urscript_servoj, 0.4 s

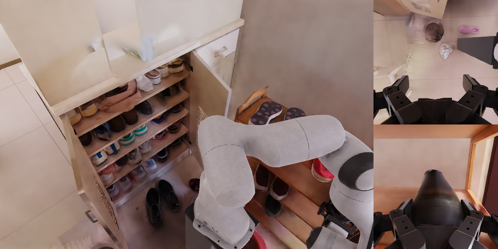R joints -123 79 -20 -105 137 78 147, -334 -776 -141, 10 -99 -6, -100 -10 0, 75. L joints 0 -40 1 -152 0 113 46, 337 305 314, 1 -1 -100, -100 2 -1, 85. Camera -192 0 862, 49 -45 -75, -68 -74 0
servoj([-2.1548, 1.3824, -0.3439, -1.8367, 2.3919, 1.3559, 2.5590]) # right
rq_move(31) # right
servoj([-0.0047, -0.6950, 0.0095, -2.6606, 0.0002, 1.9735, 0.8006]) # left
rq_move(0) # left

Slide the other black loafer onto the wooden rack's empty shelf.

servoj([-2.1506, 1.3737, -0.3449, -1.8460, 2.3917, 1.3636, 2.5566]) # right
rq_move(0) # right
